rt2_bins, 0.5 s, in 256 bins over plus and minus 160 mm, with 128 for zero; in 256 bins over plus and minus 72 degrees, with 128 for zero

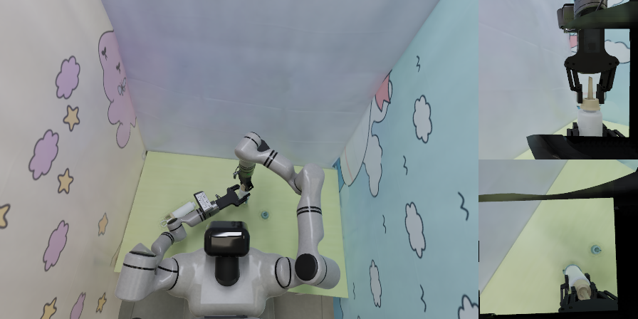R 370 -66 216, 0 0 -100, -86 -50 0, 29. L 371 -66 154, 50 -87 0, -87 -50 -1, 42. Camera -95 -13 1316, 47 -2 -88, -1 -100 2

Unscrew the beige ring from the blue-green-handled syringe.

0 127 127 127 128 128 128 76 127 128 128 128 128 128 255
